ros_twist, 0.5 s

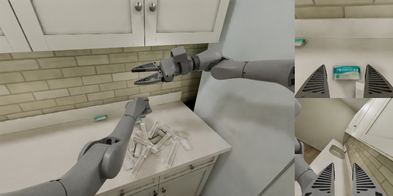R 536 75 476, -16 97 -16, 82 22 53, 56. L 770 127 53, 62 24 -75, 35 -94 -1, 117. Base. Camera 53 22 651, 86 1 -51, 1 -100 -1

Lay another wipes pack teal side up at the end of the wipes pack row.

right_twist: {linear: {x: 0.000, y: 0.000, z: 0.000}, angular: {x: 0.00, y: 0.00, z: 0.00}}
right_gripper: {position: 0.058}
left_twist: {linear: {x: 0.002, y: 0.000, z: -0.028}, angular: {x: -0.02, y: 0.04, z: 0.00}}
left_gripper: {position: 0.118}
cmd_vel: {linear: {x: 0.000, y: 0.000}, angular: {z: 0.000}}
